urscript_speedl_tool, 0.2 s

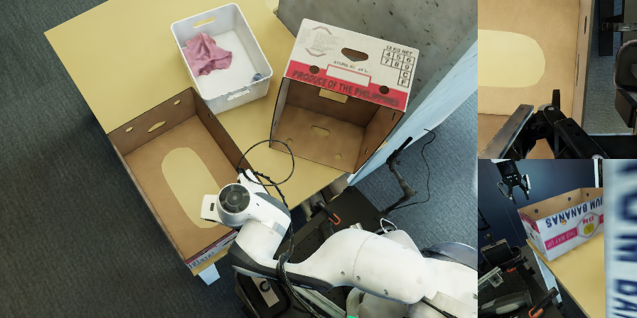R -3 1224 266, 0 100 6, 60 5 -80, 60. Camera 1509, 1 93 36, 100 -1 0

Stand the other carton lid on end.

speedl(in_tool([-0.017, -0.001, 0.066, -0.05, -0.06, 0.08]), a=5)
rq_move(82)
